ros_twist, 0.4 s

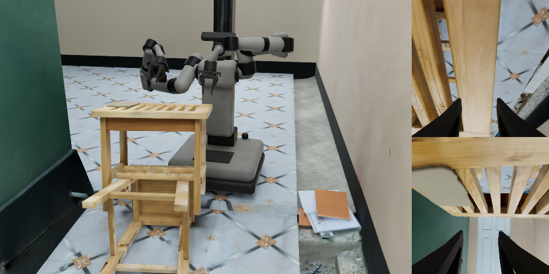R 276 -256 101, 80 -2 -59, 1 100 -2, 34. L 371 34 81, 30 -4 -95, -15 98 -9, 34. Camera 2079 452 510, -91 -23 -34, -24 97 0

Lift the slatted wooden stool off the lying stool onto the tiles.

right_twist: {linear: {x: 0.000, y: 0.000, z: 0.000}, angular: {x: 0.00, y: 0.00, z: 0.00}}
right_gripper: {position: 0.035}
left_twist: {linear: {x: -0.002, y: -0.222, z: -0.033}, angular: {x: 0.15, y: -0.12, z: 0.06}}
left_gripper: {position: 0.034}
